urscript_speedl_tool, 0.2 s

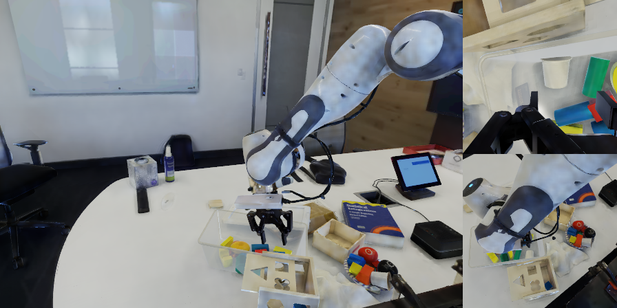R 148 557 711, 22 95 -22, -88 29 39, 63. Camera 676, 1 36 93, 100 -3 0

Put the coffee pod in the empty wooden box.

speedl(in_tool([0.000, 0.000, 0.038, 0.00, 0.00, 0.00]), a=5)
rq_move(69)
